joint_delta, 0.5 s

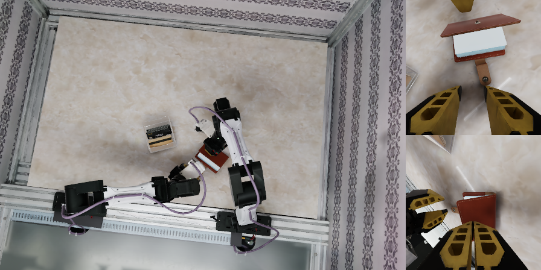R joints 17 109 76 -71 -21 -36, 251 -158 65, -34 26 -91, 71 -57 -42, 0. L joints -73 109 62 -16 -20 -30, 160 -90 30, 45 -33 -83, -64 -77 -4, 36. Camera 55 -150 1451, 18 2 -98, 11 -99 0

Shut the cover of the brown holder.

L500486496525498499501
